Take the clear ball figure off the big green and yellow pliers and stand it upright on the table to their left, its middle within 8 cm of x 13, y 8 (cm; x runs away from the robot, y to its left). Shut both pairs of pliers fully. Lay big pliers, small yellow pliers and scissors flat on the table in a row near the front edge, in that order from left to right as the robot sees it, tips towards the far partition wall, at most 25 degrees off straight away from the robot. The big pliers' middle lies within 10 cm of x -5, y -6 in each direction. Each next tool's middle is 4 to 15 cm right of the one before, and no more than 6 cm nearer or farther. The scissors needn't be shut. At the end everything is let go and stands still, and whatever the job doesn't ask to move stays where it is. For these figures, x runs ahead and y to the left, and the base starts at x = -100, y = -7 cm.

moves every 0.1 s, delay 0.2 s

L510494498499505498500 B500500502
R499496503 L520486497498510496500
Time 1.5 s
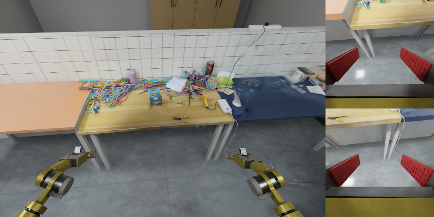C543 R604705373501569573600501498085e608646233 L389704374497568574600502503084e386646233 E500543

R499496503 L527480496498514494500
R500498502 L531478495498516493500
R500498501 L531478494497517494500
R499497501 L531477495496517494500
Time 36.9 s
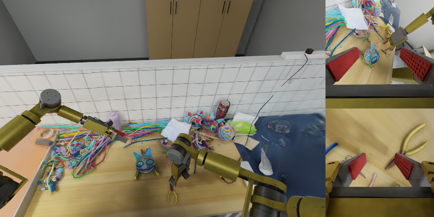C542 R523716339501600498429499429063e579620292 L456658365581559497537446424084e366607294 E500543

R512503518500481500500e503489510
R512502518500482500500e503490510
R512501517501484501500e504491509
R511500516501485501500e505492508
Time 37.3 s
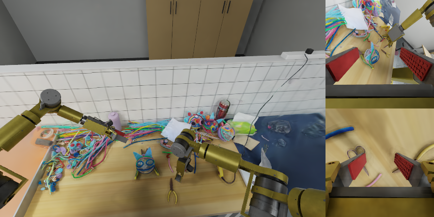C542 R528718346501600498455499411063e580615296 L456658365581559497537446424084e366607294 E500543

R511500515501487500500e502491508
R509500513501489500500e501492507
R508500510500491500500e501494505
R506499507500494500500e500495504
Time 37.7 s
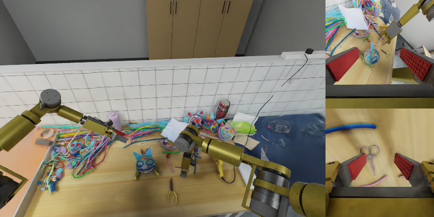C542 R532718353500600499475499403063e581612299 L456658365581559497537446424084e366607294 E500543

R502499504500497500500e501497502
R501500502e500499501
hold
hold
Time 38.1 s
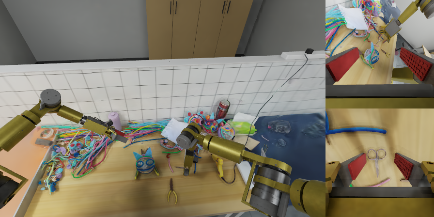C542 R534718355501600499482499402063e582610301 L456658365581559497537446424084e366607294 E500543

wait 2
R501501501500499500495
R501501501500499500495
R501501501500500500495
hold
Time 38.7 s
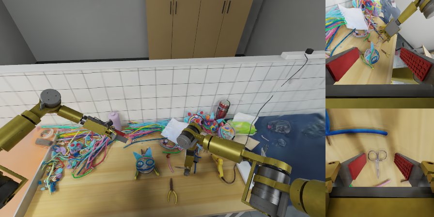C542 R535719356501600499483499402061e581610301 L456658365581559497537446424084e366607294 E500543

R501502501e498504496
R500502502e497504496
R499502501500499501500
hold
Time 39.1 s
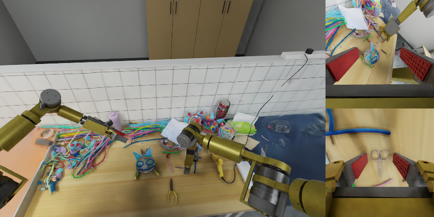C542 R535719357501600500482500402058e581610301 L456658365581559497537446424084e366607294 E500543

R501502501
R501502502
R501502501
hold
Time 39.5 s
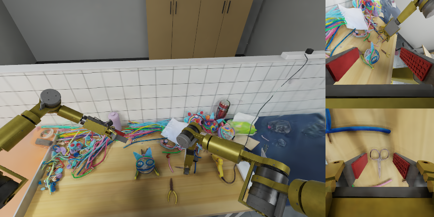C542 R535719357500600499483499401058e580610300 L456658365581559497537446424084e366607294 E500543

R500502501
R500502501
R500502500
R500502500
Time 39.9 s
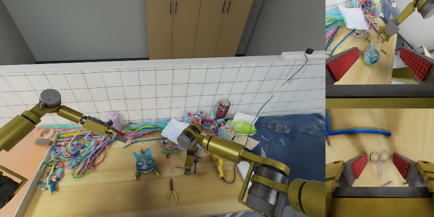C542 R536721357501600499483499401058e580610300 L456658365581559497537446424084e366607294 E500543

R500502500
R500500500
hold
hold
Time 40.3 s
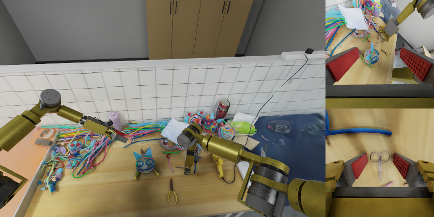C542 R535721357501600499483499401058e579610301 L456658365581559497537446424084e366607294 E500543

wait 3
R500499500
R500499500500500500495
R500500500500500500495
R500500500500500500490
R500500500500500500490
R500500500500500500490
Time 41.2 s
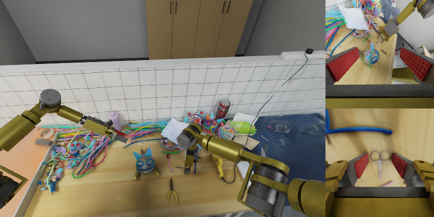C542 R535720358500600500483500401052e579610301 L456658365581559497537446424084e366607294 E500543

R500500500500500500490
R500500500500500500490
R500500500500500500495
R500500500500500500495
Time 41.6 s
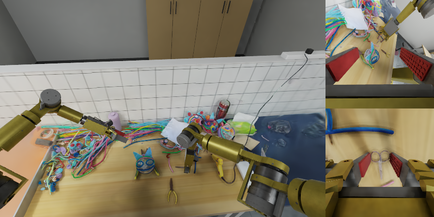C542 R535720358500600500483500401044e579610301 L456658365581559497537446424084e366607294 E500543

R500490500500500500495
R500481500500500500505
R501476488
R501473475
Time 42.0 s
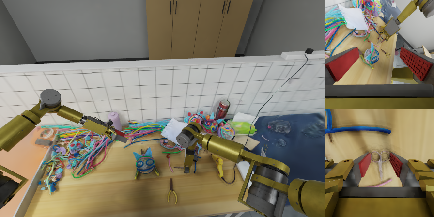C542 R534718357500600499484499401044e581611300 L456658365581559497537446424084e366607294 E500543

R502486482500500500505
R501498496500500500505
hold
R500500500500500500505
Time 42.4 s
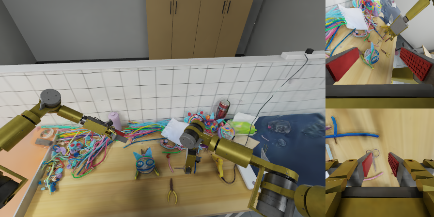C542 R534709351500600499483499401036e588616298 L456658365581559497537446424084e366607294 E500543

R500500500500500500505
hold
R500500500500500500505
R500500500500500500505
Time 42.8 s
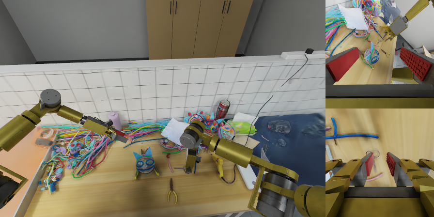C542 R535709351500600499483499401028e588616298 L456658365581559497537446424084e366607294 E500543

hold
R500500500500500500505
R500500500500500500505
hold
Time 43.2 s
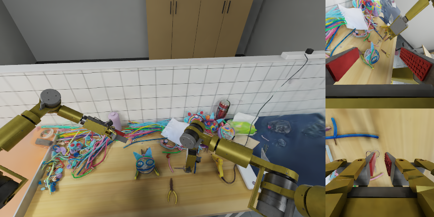C542 R535709351500600499483499401021e588616298 L456658365581559497537446424084e366607294 E500543

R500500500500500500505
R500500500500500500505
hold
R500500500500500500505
